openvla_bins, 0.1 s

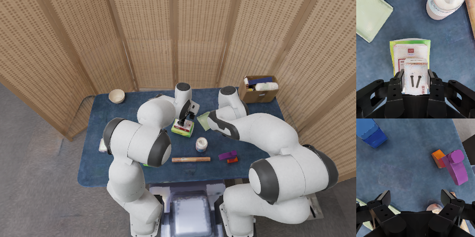R 284 58 1134, 19 56 80, -34 81 -48, 85. L 33 18 1227, 2 53 85, -37 79 -49, 35. Camera 1211, -2 -52 -86

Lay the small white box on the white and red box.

128 128 128 128 128 128 255 128 128 128 129 128 128 105
